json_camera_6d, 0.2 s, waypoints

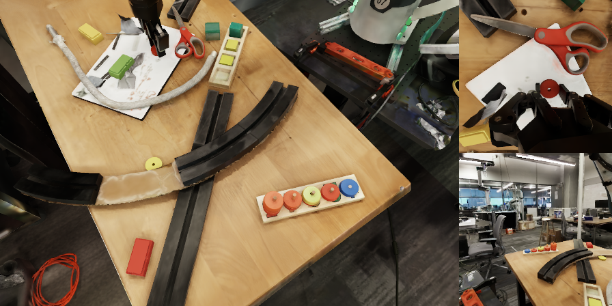R -188 -277 798, 1 45 89, 55 74 -38, 36. Camera 606, -1 -45 -89
{"arm": {"position": [-0.188, -0.277, 0.798], "rotation": [0.833, -0.495, 0.246, 0.553, 0.741, -0.381], "gripper": 0.036}}

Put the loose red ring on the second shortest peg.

{"arm": {"position": [-0.186, -0.291, 0.768], "rotation": [0.837, -0.491, 0.244, 0.548, 0.745, -0.381], "gripper": 0.000}}
